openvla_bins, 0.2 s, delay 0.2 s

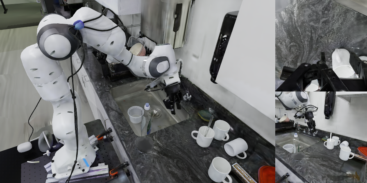R 200 95 916, 26 90 36, 67 -43 60, 44. Camera 949, 1 -79 -61

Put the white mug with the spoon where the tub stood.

146 144 121 121 134 121 135
